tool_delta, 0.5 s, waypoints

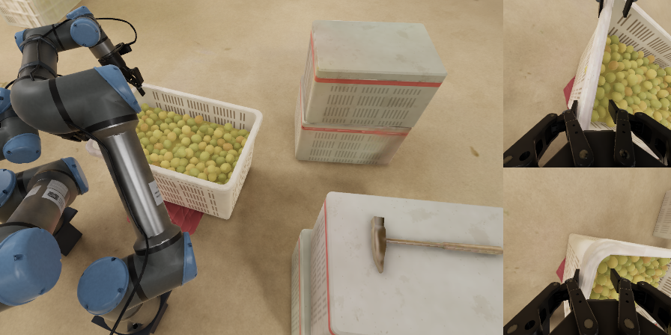R -441 790 892, 37 90 -21, 92 -39 -6, 56. L -512 789 676, 39 85 35, 92 -40 -5, 56. Camera 1073, 0 82 57, 100 0 0

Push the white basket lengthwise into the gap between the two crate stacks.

R496494498499500500501 L501497497500500500501
